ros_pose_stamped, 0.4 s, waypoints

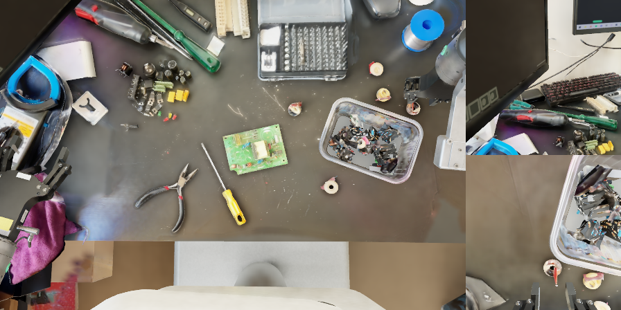R 366 -272 52, -2 0 -100, 12 99 -1, 28. L 261 332 155, 93 -24 -27, -25 -97 -1, 70. Camera 152 -4 855, 15 6 -99, 1 -100 -6
right_pose: {position: {x: 0.3655, y: -0.2723, z: 0.0523}, orientation: {x: -0.061, y: -0.998, z: 0.002, w: 0.009}}
right_gripper: {position: 0.0280}
left_pose: {position: {x: 0.2613, y: 0.3316, z: 0.1549}, orientation: {x: 0.789, y: -0.106, z: 0.601, w: 0.071}}
left_gripper: {position: 0.0704}

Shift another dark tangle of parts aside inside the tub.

right_pose: {position: {x: 0.3322, y: -0.2157, z: 0.0905}, orientation: {x: -0.183, y: -0.982, z: -0.010, w: 0.036}}
right_gripper: {position: 0.0281}
